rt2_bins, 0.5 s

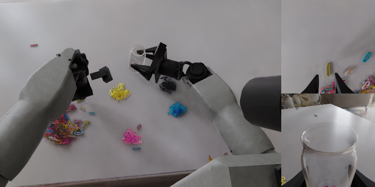R 599 77 57, 42 89 -18, 91 -42 0, 54. L 483 267 37, -1 0 -100, -95 -30 1, 21. Camera 98 165 938, 39 -10 -92, -7 -99 7

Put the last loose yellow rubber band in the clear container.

0 128 128 128 128 128 128 114 126 133 119 128 128 128 193
